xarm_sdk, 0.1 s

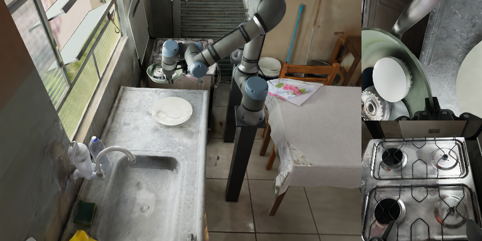R 469 -618 223, 0 51 -86, 100 0 0, 87. L 470 180 135, 12 -37 -92, -27 88 -39, 6. Camera 288 1430 1109, 6 -69 -72, -100 -8 -2
right.set_servo_cartesian([469.3, -617.6, 222.9, -179.7, -30.6, 89.9])
right.set_gripper_position(848)
left.set_servo_cartesian([470.3, 179.9, 135.0, -157.1, 0.4, -162.8])
left.set_gripper_position(63)

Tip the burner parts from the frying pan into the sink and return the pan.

right.set_servo_cartesian([469.2, -617.5, 222.9, -179.7, -30.6, 89.9])
left.set_servo_cartesian([487.6, 293.9, 135.2, -156.6, -0.1, -174.8])
left.set_gripper_position(1)
